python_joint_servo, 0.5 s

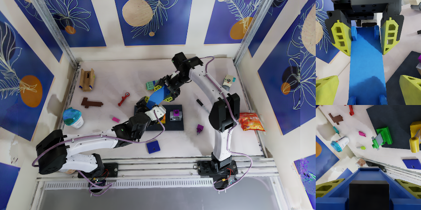R joints 25 113 110 -75 -46 53, 324 -23 215, -18 72 -67, -45 -66 -60, 60. L joints -64 74 39 19 -37 30, 263 10 216, 88 -41 -24, -46 -64 -61, 79. Camera -169 -15 949, 51 1 -86, -2 -100 -2
right.servo_j([0.437, 1.979, 1.918, -1.306, -0.811, 0.919])
right.gripper.move(0.060)
left.servo_j([-1.110, 1.290, 0.674, 0.326, -0.653, 0.522])
left.gripper.move(0.079)

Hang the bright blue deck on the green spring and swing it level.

right.servo_j([0.437, 1.979, 1.918, -1.306, -0.815, 0.919])
right.gripper.move(0.019)
left.servo_j([-1.113, 1.274, 0.662, 0.310, -0.687, 0.498])
